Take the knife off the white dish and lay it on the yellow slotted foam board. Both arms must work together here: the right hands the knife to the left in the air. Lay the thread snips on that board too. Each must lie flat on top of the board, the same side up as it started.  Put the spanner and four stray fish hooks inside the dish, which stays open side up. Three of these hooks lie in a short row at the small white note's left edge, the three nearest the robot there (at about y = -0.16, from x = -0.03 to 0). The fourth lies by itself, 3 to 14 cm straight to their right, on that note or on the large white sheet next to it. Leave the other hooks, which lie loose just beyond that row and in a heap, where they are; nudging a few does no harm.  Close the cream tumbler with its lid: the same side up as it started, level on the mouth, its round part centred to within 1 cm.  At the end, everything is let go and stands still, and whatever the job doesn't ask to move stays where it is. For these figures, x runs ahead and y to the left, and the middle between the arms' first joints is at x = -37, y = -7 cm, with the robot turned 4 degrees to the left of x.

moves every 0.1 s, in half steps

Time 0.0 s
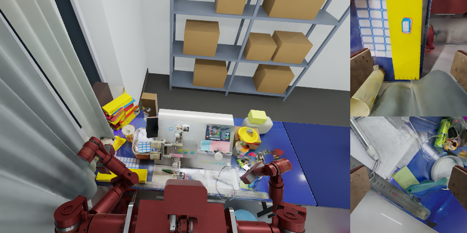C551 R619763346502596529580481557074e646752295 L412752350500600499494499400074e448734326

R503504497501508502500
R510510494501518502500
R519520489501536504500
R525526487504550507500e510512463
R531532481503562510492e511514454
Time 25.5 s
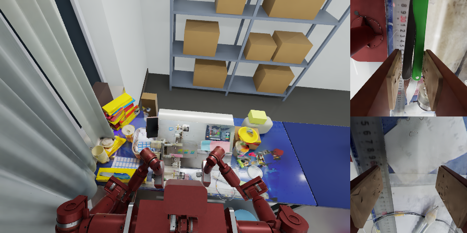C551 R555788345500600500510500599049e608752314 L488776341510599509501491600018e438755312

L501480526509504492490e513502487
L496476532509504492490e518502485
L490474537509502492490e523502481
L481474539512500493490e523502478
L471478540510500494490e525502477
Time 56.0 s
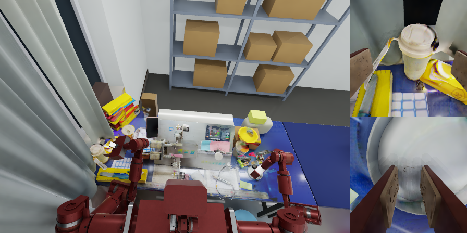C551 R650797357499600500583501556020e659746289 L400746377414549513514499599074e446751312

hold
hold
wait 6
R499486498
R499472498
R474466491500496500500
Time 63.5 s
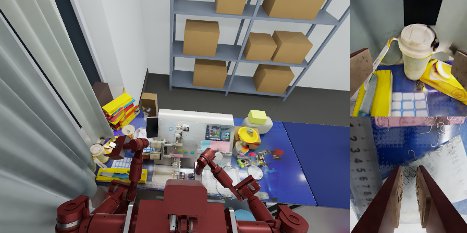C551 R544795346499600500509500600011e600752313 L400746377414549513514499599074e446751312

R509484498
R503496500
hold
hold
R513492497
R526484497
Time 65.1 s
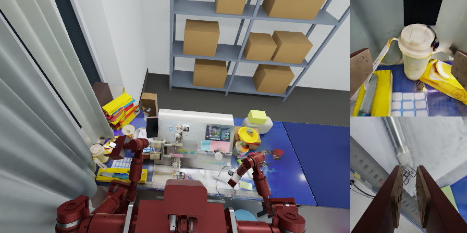C551 R608787343500600500571500571011e641754296 L400746377414549513514499599074e446751312

R630504524500522500500
R628506531500516500500
R627506537500514500500
R626506538500514500500
R616504536502512499500
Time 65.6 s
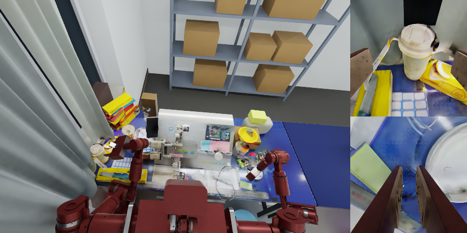C551 R641789352499600500580501560011e657747290 L400746377414549513514499599074e446751312

R608504532502510499500
R576504522500508500500
R547502513
R521500506
R505498503
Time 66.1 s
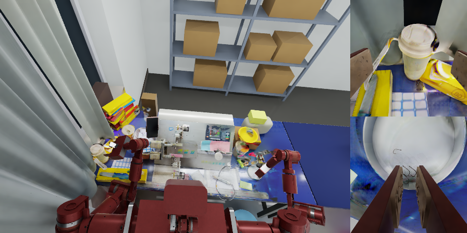C551 R655790356499600500583501556011e661743290 L400746377414549513514499599074e446751312

R500500500
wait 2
R504514499
R507528499
R506534498
R504536499
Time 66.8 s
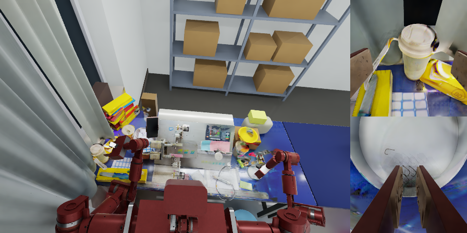C551 R657795356499600501583500556011e661744289 L400746377414549513514499599074e446751312

R502522499499502498514
R500506500499502498511
hold
hold
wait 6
R499486498
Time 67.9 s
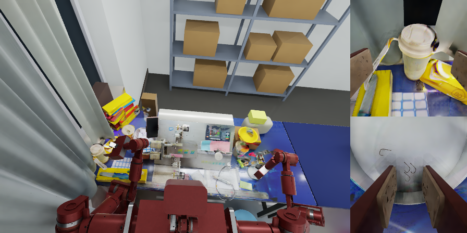C551 R657797356500600500583500556022e661744289 L400746377414549513514499599074e446751312

R499470498
R490438503503504500514
R480414504504510502514
R450408508508524504516
R425410510512536505513
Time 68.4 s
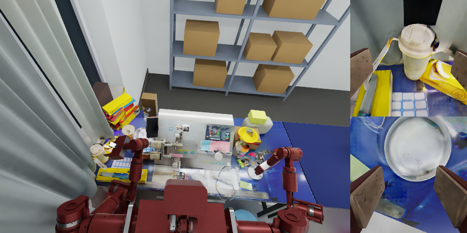C551 R649778357499600504590500543047e659742295 L400746377414549513514499599074e446751312

R411414512514538504516
R409416513514538504512
R407422526515536506512
R405428536517536504509
R407442557517532502506
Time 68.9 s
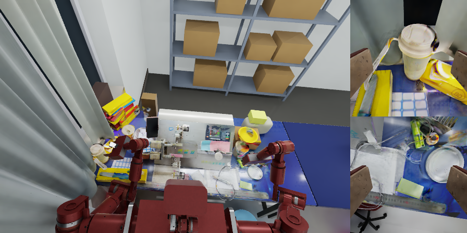C551 R625758363499598518600500508071e644742310 L400746377414549513514499599074e446751312

R411454574517526502500
R414468585515522503500
R415478592514520501500
R406502578509518505500
R397524560507518512500
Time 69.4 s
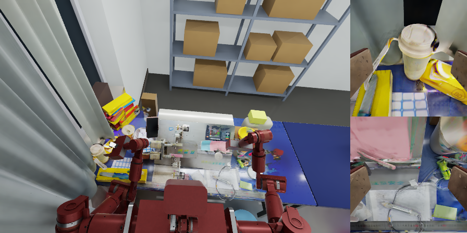C551 R601753385500595530599504487073e625738323 L400746377414549513514499599074e446751312

R407544539503514513500
R421556524501510510500
R452548514499506506500
R478536508
R495518504
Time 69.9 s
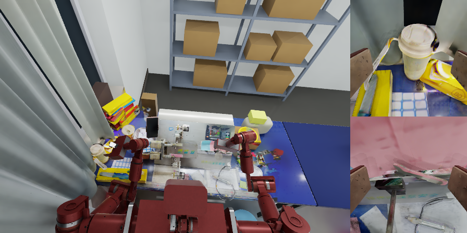C551 R587764390496595530598510481073e615743322 L400746377414549513514499599074e446751312

R500504500
hold
hold
R503502497497506503500
R506504495495514504500
R509504492494520505500
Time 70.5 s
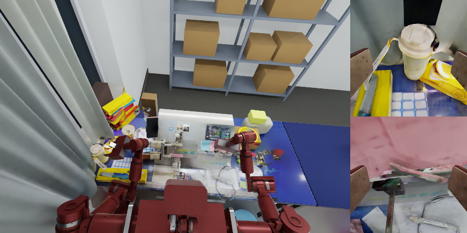C551 R588764389496596529596512474073e614743322 L400746377414549513514499599074e446751312

R511504491492522506500
R509504492494520505500
R508504494495518504500
R505502496497510503500
hold
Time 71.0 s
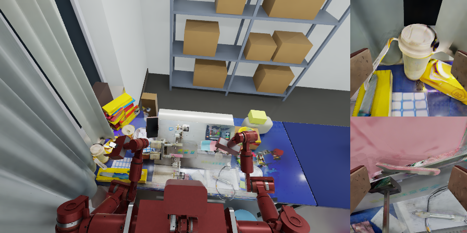C551 R590765388497597525591513460073e613743322 L400746377414549513514499599074e446751312

Re490502498
Re490502498
hold
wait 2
R498504501
R497508503
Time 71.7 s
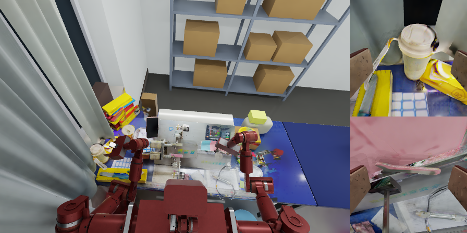C551 R590766388496597525590514459073e612744321 L400746377414549513514499599074e446751312

R497510503
R498510501
R498506501
hold
hold
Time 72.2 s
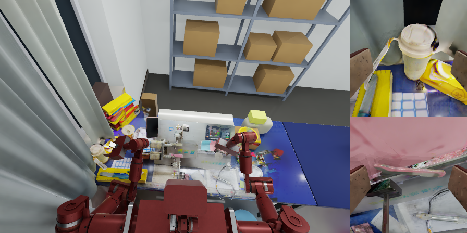C551 R590767388496597525590514459073e612744321 L400746377414549513514499599074e446751312

hold
R500502500
R500504500
R500506500
R501506502
R501506502
R501506502
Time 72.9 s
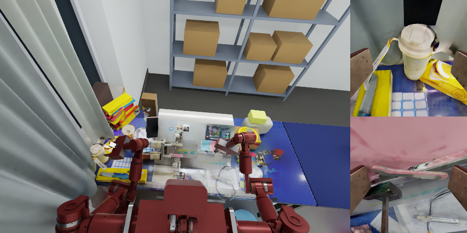C551 R589768388496597525590514459073e612745320 L400746377414549513514499599074e446751312

hold
hold
hold
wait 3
R500502500500500500477
R500502500500500500477
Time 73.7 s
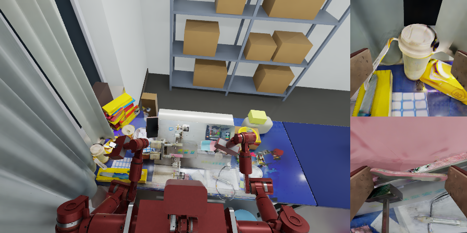C551 R589769389496597525590514459067e612745320 L400746377414549513514499599074e446751312

R500500500500498500484
R500500500500498500484
R500500497500500500484
hold
hold
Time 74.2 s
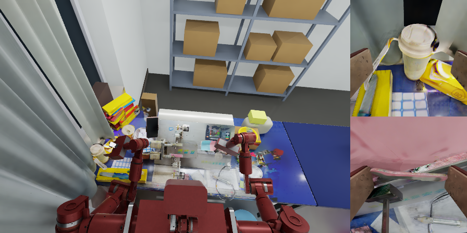C551 R589769389496597526590514459067e612745320 L400746377414549513514499599074e446751312

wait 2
R502486496
R504472492
R516452484499492496490
R528438484501490494490
R560434478503478485490
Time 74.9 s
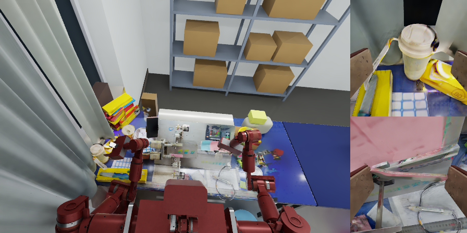C551 R595759385499597524594509466067e616742322 L400746377414549513514499599074e446751312

R586436472504466476490
R597464448500470484490
R595492423496474493490
R593518415493480498490e576530441
R593534417491486502490
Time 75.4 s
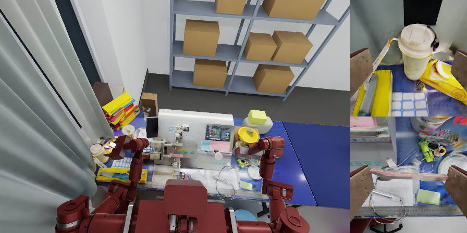C551 R619755368502597523600500491067e635742315 L400746377414549513514499599074e446751312

R595558439491492502490
R596574459493496501490
R593588480493502501490
R588596496493504501490
R581590500494504499490
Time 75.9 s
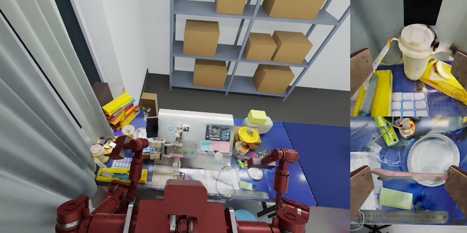C551 R643776361501599516600500493067e649749296 L400746377414549513514499599074e446751312

R574582501494506499490
R551558502
R533536501
R516516500
R504504499
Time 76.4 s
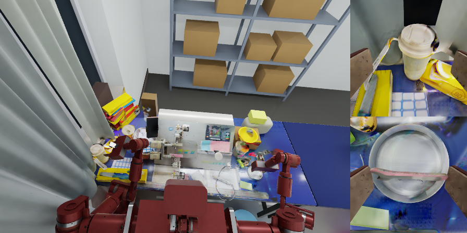C551 R653787361501599514600500491067e652750289 L400746377414549513514499599074e446751312

hold
hold
R498518501
R500536500
R500540497
R499538498
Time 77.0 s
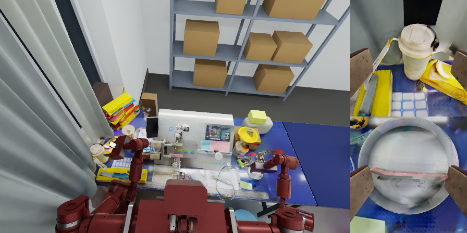C551 R653793362501599515600500491067e652752287 L400746377414549513514499599074e446751312

R499520498498500501514
R499506498498500501506
hold
hold
hold
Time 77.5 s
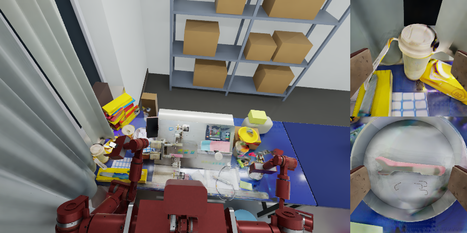C551 R653795361501599514600501490073e651752286 L400746377414549513514499599074e446751312

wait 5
R500484500
R500468500
R496444485
R491426471
R493442472
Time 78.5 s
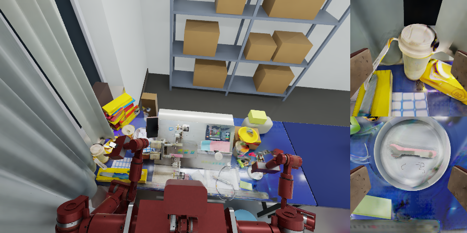C551 R651784357501599513600501491073e653750288 L400746377414549513514499599074e446751312

R495464478
R497484487
R499496496
hold
hold
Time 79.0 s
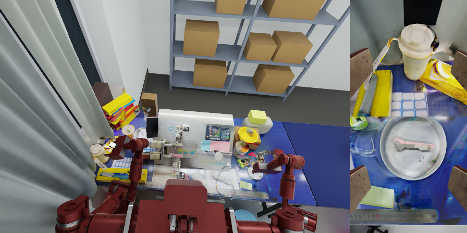C551 R651780355501599514600501491073e654750288 L400746377414549513514499599074e446751312

hold
hold
hold
hold
hold
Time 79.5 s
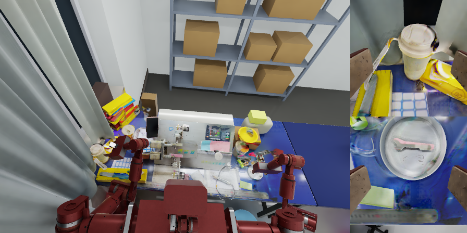C551 R651780355501599514600501491073e654750288 L400746377414549513514499599074e446751312

hold
hold
hold
hold
hold
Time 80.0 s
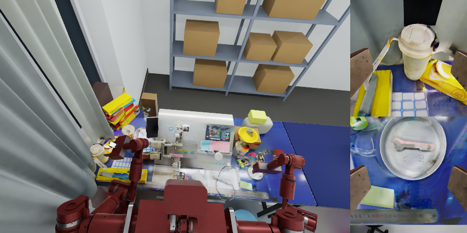C551 R651780355501599514600501491073e654750288 L400746377414549513514499599074e446751312

done
